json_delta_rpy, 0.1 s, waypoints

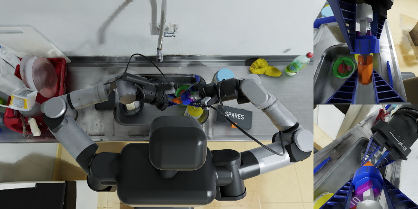R 320 -107 333, -5 84 -54, 69 42 59, 56. L 321 -64 304, 2 -81 -59, -100 -2 0, 28. Camera -18 29 1218, 33 0 -94, -1 -100 0

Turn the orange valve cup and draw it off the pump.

{"right": {"position": {"x": -0.8, "y": 0.4, "z": -0.8}, "rotation": {"roll": -0.3, "pitch": -7.6, "yaw": 5.0}, "grip": 0.15}, "left": {"position": {"x": -0.5, "y": 0.0, "z": 0.1}, "rotation": {"roll": -0.2, "pitch": 0.3, "yaw": -0.2}, "grip": 0.00}}
